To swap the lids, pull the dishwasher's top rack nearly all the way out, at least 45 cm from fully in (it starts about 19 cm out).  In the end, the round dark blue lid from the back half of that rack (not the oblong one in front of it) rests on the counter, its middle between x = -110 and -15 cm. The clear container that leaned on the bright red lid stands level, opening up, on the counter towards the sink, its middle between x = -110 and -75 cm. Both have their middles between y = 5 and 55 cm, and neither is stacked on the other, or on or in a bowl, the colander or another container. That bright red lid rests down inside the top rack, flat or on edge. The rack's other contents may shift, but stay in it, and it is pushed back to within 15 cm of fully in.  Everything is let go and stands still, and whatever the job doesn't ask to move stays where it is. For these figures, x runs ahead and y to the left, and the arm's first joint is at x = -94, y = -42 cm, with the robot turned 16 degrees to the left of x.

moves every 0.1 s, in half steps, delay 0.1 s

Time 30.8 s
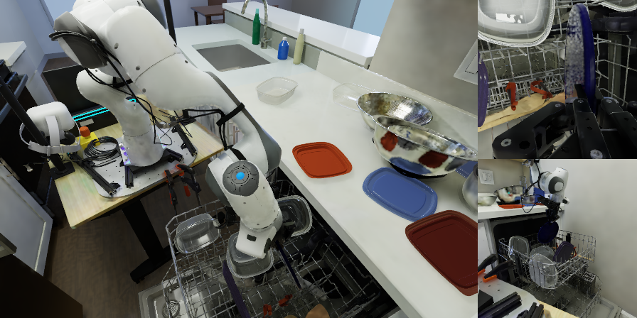C541 R527656330532594512589466532009e434527384

R507504495
R507504495
R507504495
R507504495
R507504495
R507504495
R505504496
R505502496
R504500498
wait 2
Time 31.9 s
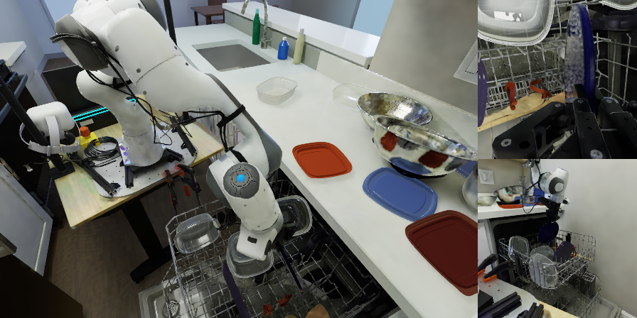C541 R527656329532594512589466531009e434528383

hold
hold
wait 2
R487476501503496497491
R475452502505494491491
R453408507510488483491
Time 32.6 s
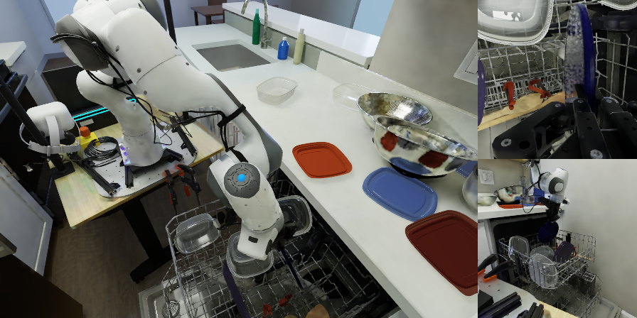C541 R528656329533594512588465532009e433527384

R429370513513484479491
R406340524516480476491
R394326531516478476491
R391324545517476475491
R394328553517474473491
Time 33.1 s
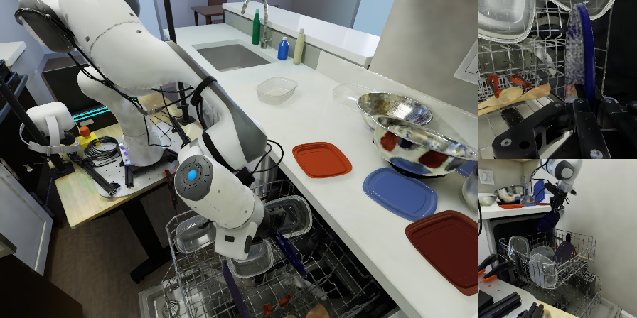C541 R520633327547585523577447536009e420518387

R408336573518472470491
R419344590519470468491
R443366623519468470491
R465386649521468473491
R492424672519468479491
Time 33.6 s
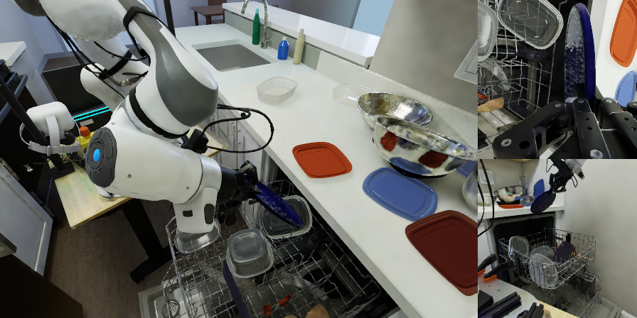C541 R508602339559568544555427539009e409506400

R511452685519468483491
R526482689517472488491
R533500686516474491491
R538510682514476492491
R539512679513476490491
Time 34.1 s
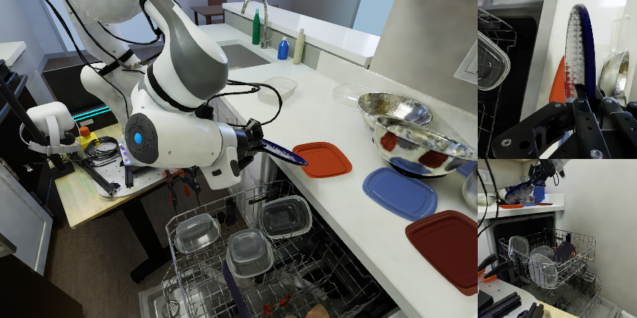C541 R515594371556553563537415538009e411502410

R539512675515476489491
R540510672515476489491
R541510670515476489491
R542510667515478489491
R540522646514480492491
